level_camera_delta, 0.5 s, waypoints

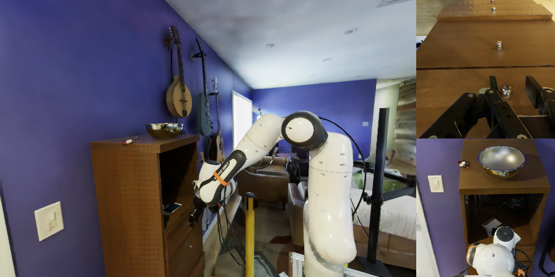R -92 524 798, -31 94 14, -39 0 -92, 38. Camera 695, 0 12 99, 100 4 0

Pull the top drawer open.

R479522510498499496500
